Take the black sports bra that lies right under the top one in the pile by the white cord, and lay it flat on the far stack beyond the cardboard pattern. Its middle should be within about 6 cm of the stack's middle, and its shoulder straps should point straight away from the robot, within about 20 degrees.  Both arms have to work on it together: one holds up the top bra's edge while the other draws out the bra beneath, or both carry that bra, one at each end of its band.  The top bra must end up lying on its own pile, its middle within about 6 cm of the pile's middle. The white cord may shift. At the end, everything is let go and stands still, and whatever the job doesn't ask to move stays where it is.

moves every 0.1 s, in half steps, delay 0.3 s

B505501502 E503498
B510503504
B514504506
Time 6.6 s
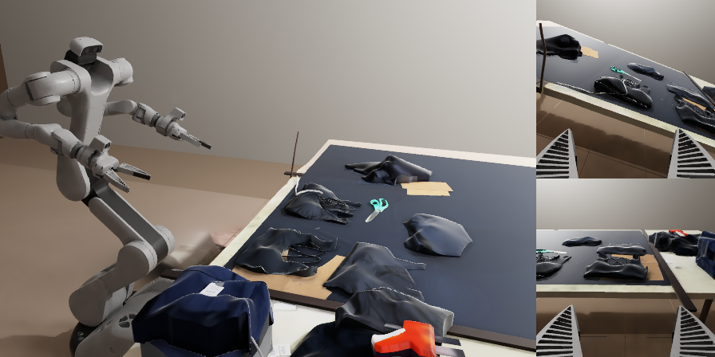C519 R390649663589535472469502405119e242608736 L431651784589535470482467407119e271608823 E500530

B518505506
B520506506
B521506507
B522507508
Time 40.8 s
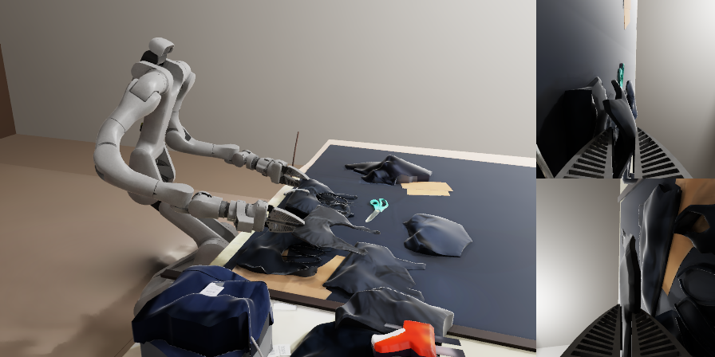C519 R534671625598516493484599505010e370630650 L542684764585517450516401494024e390647830 E500530

R543498462 L494502503
R543500462502502498491e555516507 L494506503504502500490
R550512457e571518510 L494506503
R558516455504502500491 L494504503506502501490
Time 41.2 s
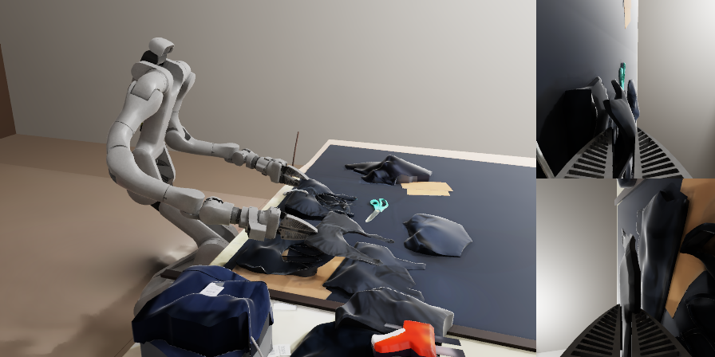C519 R544673616598517492483598506010e382632649 L541684764584518450517402492024e389647831 E500530

R560510452 L492502503
R562512450500502500491 L492502503
R541504466 L492506503
R536502473502502500491 L492506503504502502490
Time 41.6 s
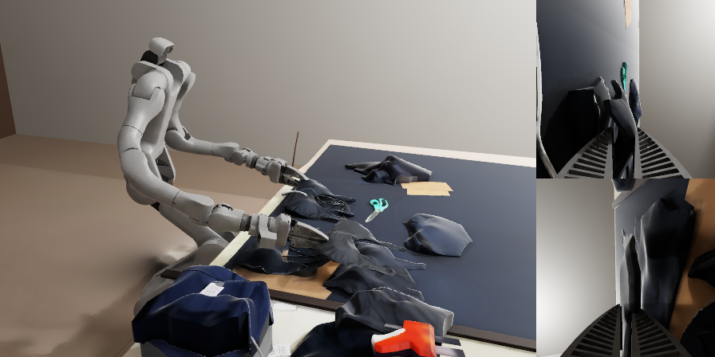C519 R553677608598518492483598508010e394634650 L541685764584520449517402489024e389646832 E500530

R534518477 L492504503
R530514479 L494506503
R527506484500500502491 L494508503502500504490
R521514488 L492508503
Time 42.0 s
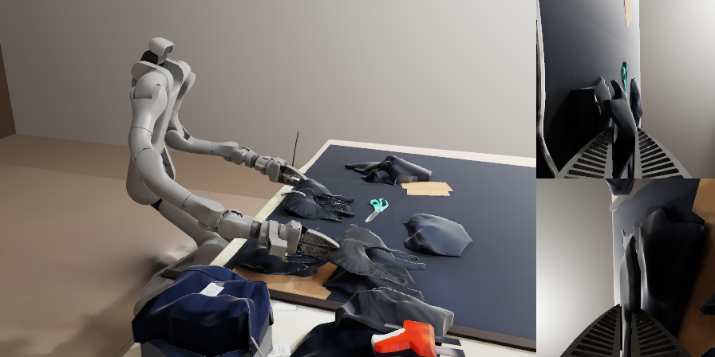C519 R559681602598520491481598508010e407634651 L540685765584520449517402488024e388646832 E500530

R519514488500500502491 L492510503
R517508492 L494512503
R514506497500502504491 L494510501
R510510499 L494510501
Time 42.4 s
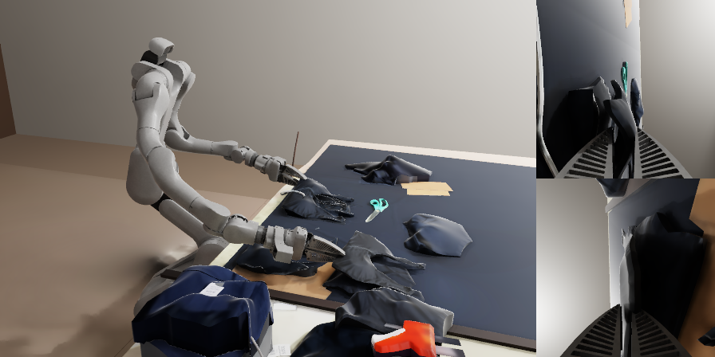C519 R563684599597521491480598508010e416632652 L539684765583521449517402488023e388646832 E500530

R508508497500500504491 L494510503
R505510493500500504491 L496510502500502502490
R508510499500500504491 L496510502
R508512499501500506491 L498508500
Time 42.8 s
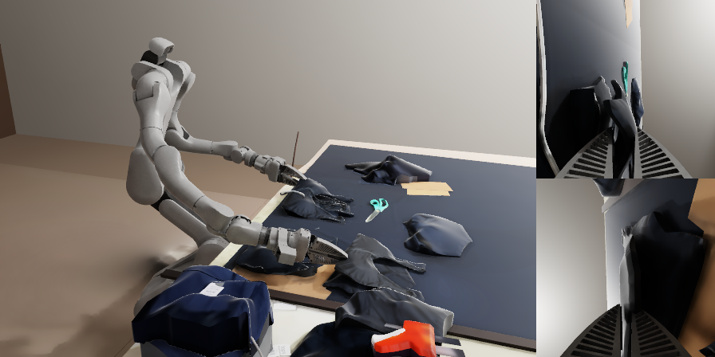C519 R564686598597523491477597508010e421631653 L539685765583521449518402488023e388646833 E500530

R506510501
R502510502
R500510504
R500508504
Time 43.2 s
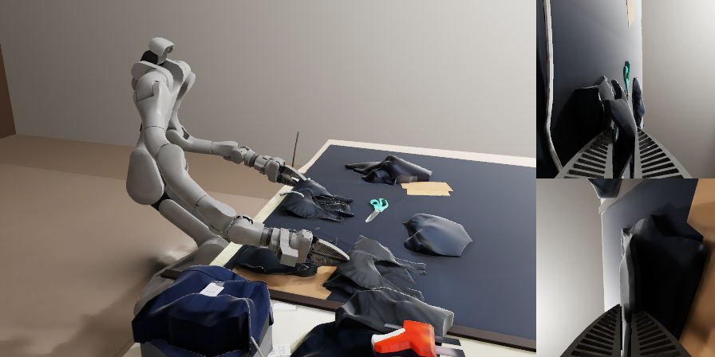C519 R566687597596525491476597508010e424630654 L539686765583522449518402488023e388646833 E500530

R500508504
R500508504
R500506502
R498506500
R498504500
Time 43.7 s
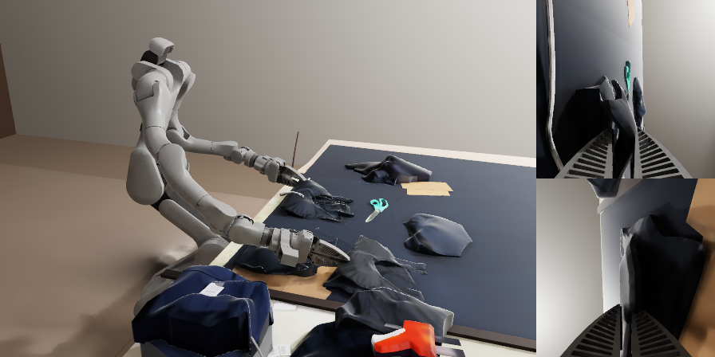C519 R566687598596525491475597509010e424630654 L539686765583522449518402488024e388646833 E500530

R498504500
hold
hold
hold
R498502500500500504514 L506502497509500513507
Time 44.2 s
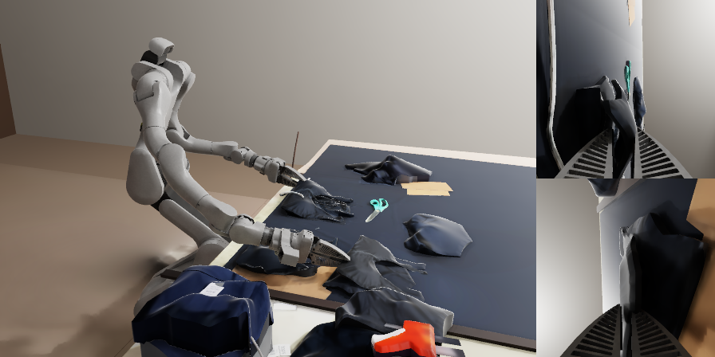C519 R566687598596526491475596508010e424630654 L538686765583522449518402488024e388646833 E500530

R498502500499500508507 L511508493516500525500
R500498496499500510516 L513500493518500526514
R501490492499500508510 L512496495516500525509
R503488492501502508512 L510486495512498521508
R503488494501502506507 L510482495510498519505
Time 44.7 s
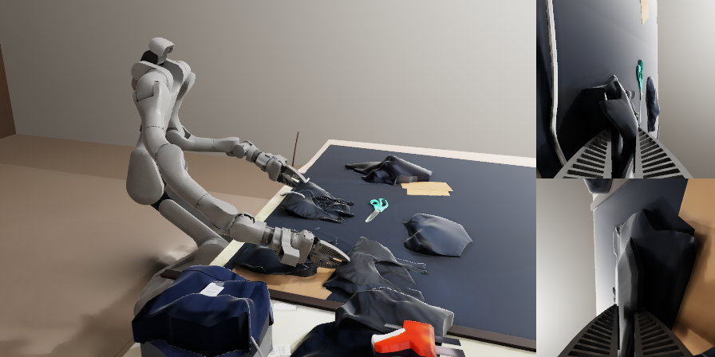C519 R565690599594532492469595507020e422630653 L539690765578540451533408477031e390646832 E500530

R491488495501502506505 L504482500510498517500
R480490496501502508500 L498482502509500515500
R466490497501500506500 L491482507505500512500
R456490498500500504500 L485480509503498508500
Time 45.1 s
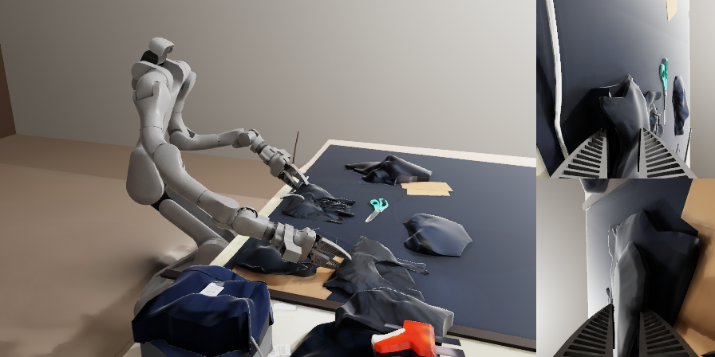C519 R565690599592538492463593508030e419630651 L539691765570557457547418468038e396648830 E500530

R450474499 L475460516498498500500
R448460501 L468440519493500495500e459486534
R440434503 L458422522491500491500e446478545
R434414506 L454410528491500489500
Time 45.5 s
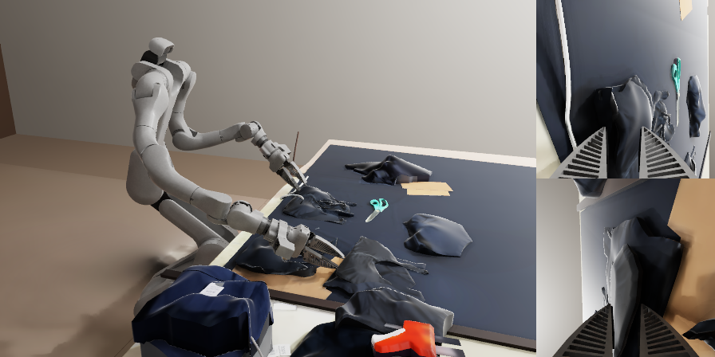C519 R557687599591541492460591508031e408629647 L535688768567563460552422465039e396647831 E500530

R457448508e440486485 L469442517493500493500
R481496510e480502502 L486480501
R497504508 L495494492
R503490506 L497492494
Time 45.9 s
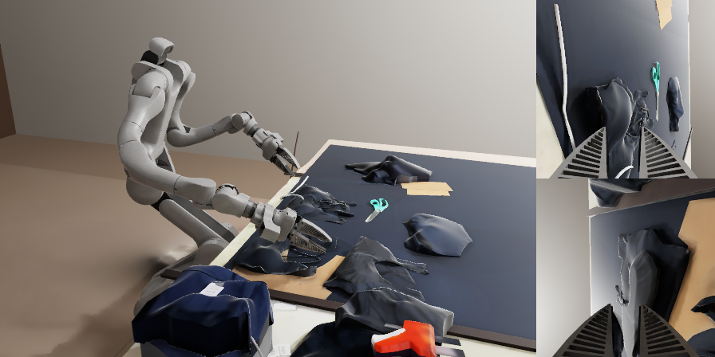C519 R547673599591540491460591508031e394627642 L528674773570557457547418468039e389645836 E500530

R504488504 L497492494
R504490504 L500494496
R504492504 L502496498
R502492502 L502496498
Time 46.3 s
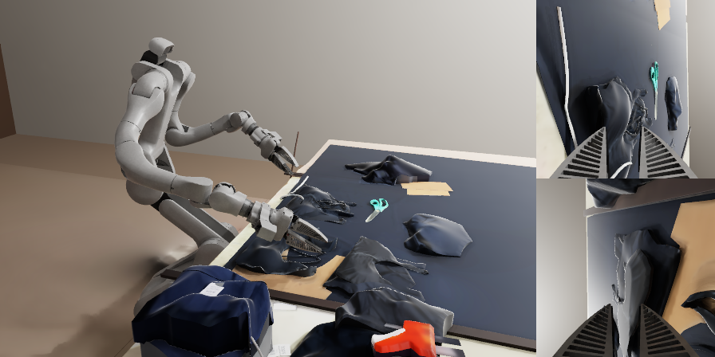C519 R546674599591541491459591508031e392627642 L527674772570557457547418468039e388644836 E500530

R502494502
hold
hold
hold
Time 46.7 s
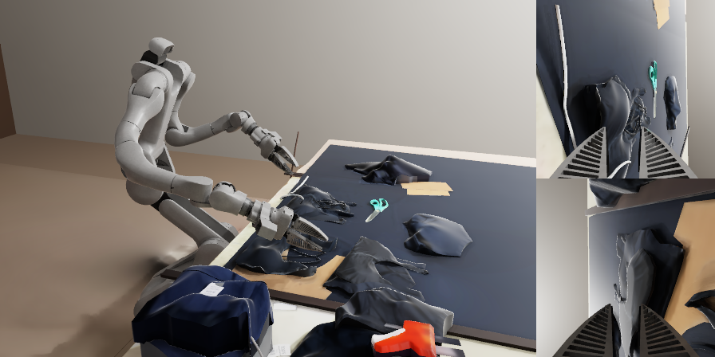C519 R547673600591541492460591508031e392627642 L527673772570556456547417469039e387644836 E500530

hold
hold
hold
hold
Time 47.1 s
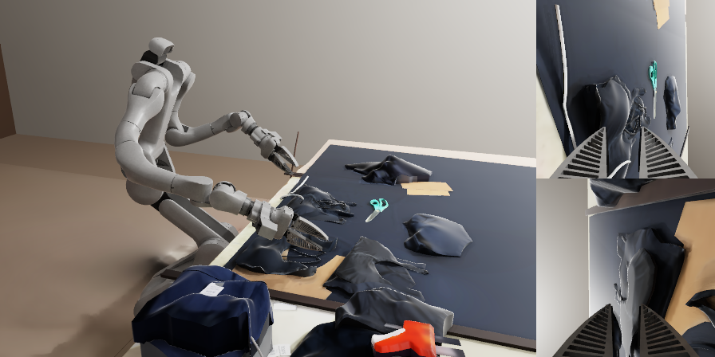C519 R547673600591541492460591508031e392627642 L527673772570556456547417469039e387644836 E500530

hold
hold
hold
hold
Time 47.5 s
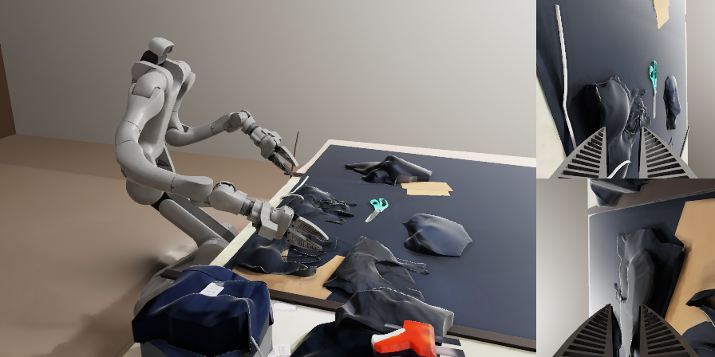C519 R547673600591541492460591508031e392627642 L527673772570556456547417469039e387644836 E500530

hold
hold
hold
hold
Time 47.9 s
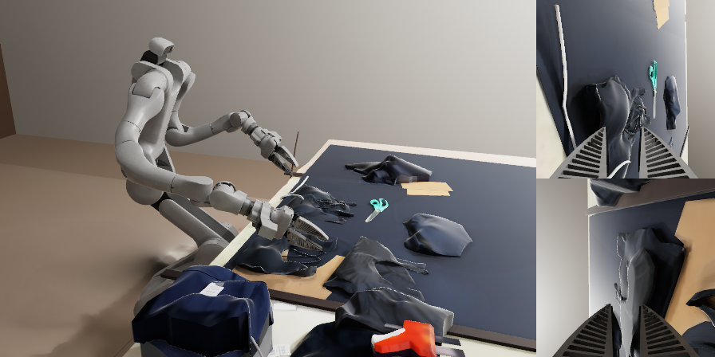C519 R547673600591541492460591508031e392627642 L527673772570556456547417469039e387644836 E500530

done
